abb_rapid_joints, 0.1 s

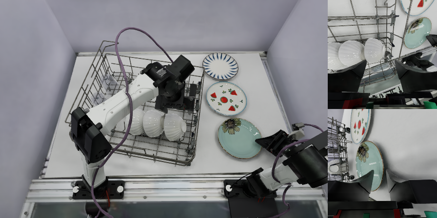R joints -65 86 29 -30 -59 -35, 193 -395 30, 78 35 -52, -13 -72 -68, 40. L joints -48 108 108 -68 0 -37, 263 -14 199, 25 -29 -93, -21 -95 24, 88. Camera -111 44 856, 50 0 -87, -1 -100 0
T_ROB_R: MoveAbsJ [-64.6,86.4,28.9,-29.9,-59.1,-34.6], vmax, fine, tool0;
T_ROB_R: g_MoveTo 40.4;
T_ROB_L: MoveAbsJ [-47.6,108.0,108.4,-68.4,0.2,-37.5], vmax, fine, tool0;
T_ROB_L: g_MoveTo 87.6;

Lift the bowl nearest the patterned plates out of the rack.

T_ROB_R: MoveAbsJ [-65.9,86.6,31.3,-39.5,-54.9,-37.4], vmax, fine, tool0;
T_ROB_R: g_MoveTo 41.6;
T_ROB_L: MoveAbsJ [-46.8,110.5,106.2,-72.9,1.0,-38.5], vmax, fine, tool0;
T_ROB_L: g_MoveTo 88.3;
